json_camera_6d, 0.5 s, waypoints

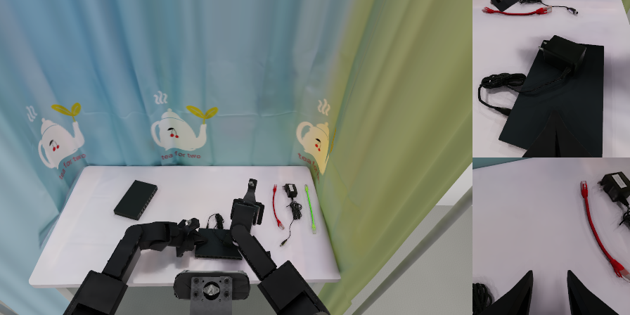R 48 179 997, 15 6 99, 97 19 -15, 35. L -107 278 952, 80 25 55, 21 74 -64, 0. Camera 901, 3 -72 -70
{"right": {"position": [0.048, 0.179, 0.997], "rotation": [0.192, -0.981, 0.030, 0.971, 0.185, -0.154], "gripper": 0.035}, "left": {"position": [-0.107, 0.278, 0.952], "rotation": [0.564, -0.624, -0.541, 0.208, 0.742, -0.638], "gripper": 0.000}}

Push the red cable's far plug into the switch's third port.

{"right": {"position": [0.152, 0.117, 1.115], "rotation": [0.223, -0.975, -0.005, 0.956, 0.219, -0.196], "gripper": 0.031}, "left": {"position": [-0.116, 0.305, 0.959], "rotation": [0.594, -0.633, -0.496, 0.203, 0.715, -0.669], "gripper": 0.000}}
